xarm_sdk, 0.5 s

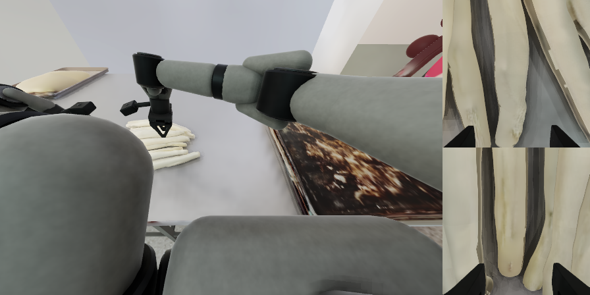R 452 277 110, -4 19 -98, 97 24 1, 37. L 402 485 110, 4 -48 -88, -100 -8 -1, 41. Base. Camera 66 61 422, 70 0 -72, 0 -100 0
right.set_servo_cartesian([452.2, 276.6, 110.0, 179.6, -11.5, 103.8])
right.set_gripper_position(346)
left.set_servo_cartesian([402.5, 484.9, 110.1, -179.6, -28.8, -85.7])
left.set_gripper_position(385)
base.move(0.0, 0.0, 0.0)

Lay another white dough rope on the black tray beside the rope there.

right.set_servo_cartesian([449.1, 272.5, 42.7, 179.8, -11.4, 103.0])
right.set_gripper_position(341)
left.set_servo_cartesian([405.6, 462.5, 44.1, -180.2, -28.8, -85.1])
left.set_gripper_position(396)
